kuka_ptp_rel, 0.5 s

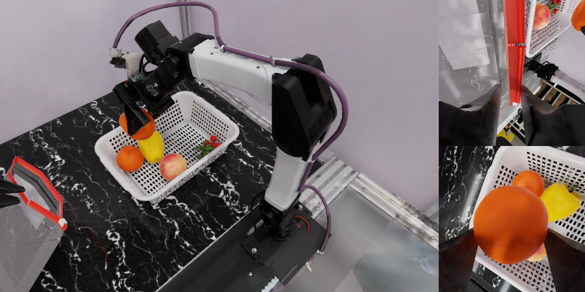R joints 9 90 81 -42 -26 -2, 372 -173 203, 49 52 -70, 43 -84 -32, 77. L joints -8 113 107 -71 46 -19, 362 125 207, 5 -74 -67, 7 -66 74, 25. Camera -126 2 698, 48 -42 -77, -66 -75 0

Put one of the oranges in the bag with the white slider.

R: PTP_REL {A1 4.01, A2 3.37, A3 -0.07, A4 8.36, A5 -11.92, A6 -8.96}
R: GRIP(59.6)
L: GRIP(0.0)
